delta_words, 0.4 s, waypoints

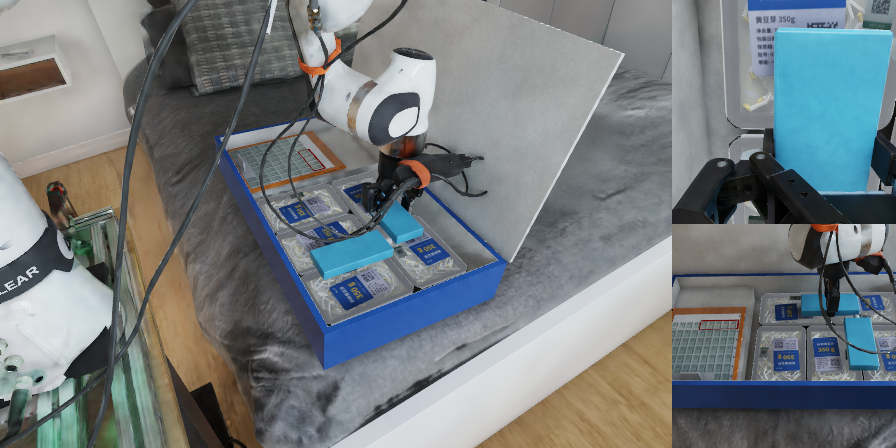R 51 607 716, -13 99 0, -88 -12 -46, 67. Camera 682, -7 65 76, 99 11 0

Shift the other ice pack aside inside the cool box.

R right 3 down 4 away 3 tipaway 0 close 17
